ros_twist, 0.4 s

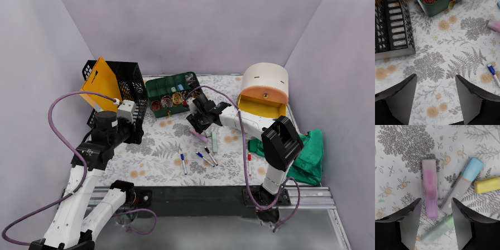R 326 -20 74, 37 36 -85, 73 -68 3, 44. L 228 250 221, 78 -21 -59, -26 -97 0, 58. Camera -129 24 849, 52 2 -86, 0 -100 -2

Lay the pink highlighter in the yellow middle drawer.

right_twist: {linear: {x: -0.001, y: 0.001, z: -0.001}, angular: {x: 0.00, y: 0.01, z: 0.00}}
right_gripper: {position: 0.044}
left_twist: {linear: {x: 0.000, y: 0.000, z: 0.000}, angular: {x: 0.00, y: 0.00, z: 0.00}}
left_gripper: {position: 0.057}
